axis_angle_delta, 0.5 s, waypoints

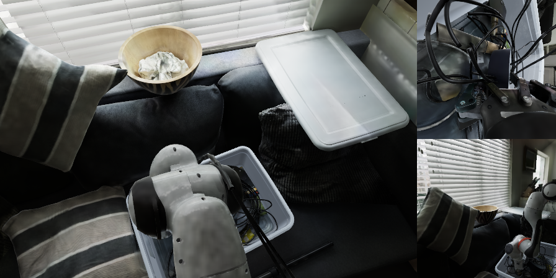R 458 -87 71, -21 -71 -67, -50 -51 70, 64. Camera 137 4 1179, 51 -16 -85, -31 -95 0

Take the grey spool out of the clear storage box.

position: -1.9 -4.4 13.9; rotation: 0.93 -0.09 -0.35 11.8; gripper: 1.0
